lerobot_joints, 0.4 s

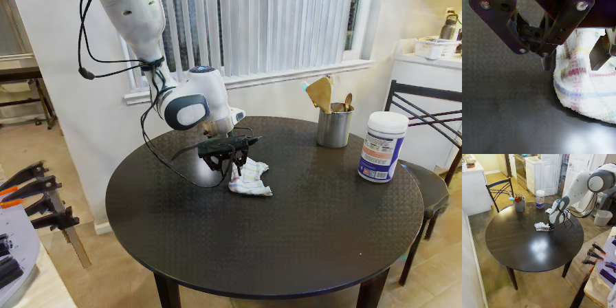R joints -3 61 -2 -103 15 176 -63, 641 -89 53, 22 -5 -97, 69 -70 19, 45. Camera 127 -597 506, 63 62 -47, 69 -72 -3
{"j1.pos": -3.0, "j2.pos": 60.5, "j3.pos": -2.4, "j4.pos": -102.8, "j5.pos": 15.1, "j6.pos": 176.3, "j7.pos": -62.9, "grip.pos": 52}

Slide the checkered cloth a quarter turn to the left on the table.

{"j1.pos": -1.9, "j2.pos": 66.2, "j3.pos": -3.9, "j4.pos": -96.4, "j5.pos": 15.6, "j6.pos": 176.7, "j7.pos": -61.2, "grip.pos": 47}
